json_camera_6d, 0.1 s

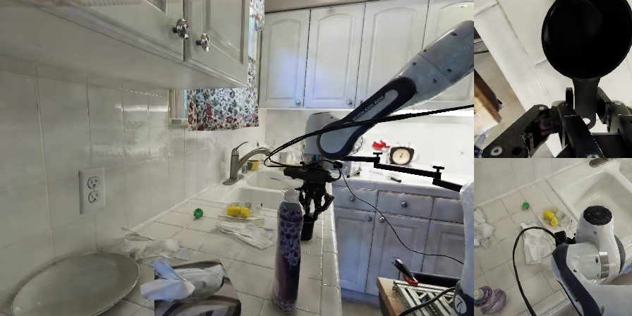R 255 198 833, -3 99 16, -70 -13 70, 22. Camera 575, 3 -99 -16
{"arm": {"position": [0.255, 0.198, 0.833], "rotation": [-0.712, 0.093, -0.696, -0.702, -0.134, 0.700], "gripper": 0.022}}

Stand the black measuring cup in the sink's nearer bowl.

{"arm": {"position": [0.257, 0.167, 0.828], "rotation": [-0.712, 0.097, -0.695, -0.702, -0.130, 0.701], "gripper": 0.000}}
